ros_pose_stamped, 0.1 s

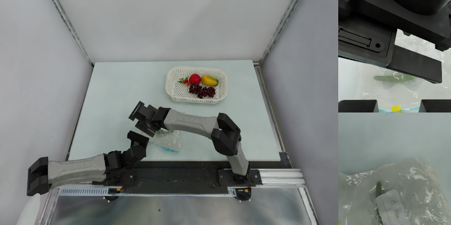R 240 97 105, 49 28 -83, 79 -54 28, 73. L 160 156 61, 83 -30 -46, -38 -92 -8, 12. Camera -177 1 955, 50 3 -87, 0 -100 -3
right_pose: {position: {x: 0.2402, y: 0.0969, z: 0.1049}, orientation: {x: 0.827, y: 0.478, z: 0.295, w: 0.001}}
right_gripper: {position: 0.0733}
left_pose: {position: {x: 0.1597, y: 0.1559, z: 0.0609}, orientation: {x: 0.833, y: -0.189, z: 0.516, w: 0.066}}
left_gripper: {position: 0.0121}

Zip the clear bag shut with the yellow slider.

right_pose: {position: {x: 0.2366, y: 0.0969, z: 0.0872}, orientation: {x: 0.831, y: 0.484, z: 0.276, w: -0.005}}
right_gripper: {position: 0.0740}
left_pose: {position: {x: 0.1410, y: 0.1289, z: 0.0605}, orientation: {x: 0.842, y: -0.217, z: 0.477, w: 0.129}}
left_gripper: {position: 0.0000}
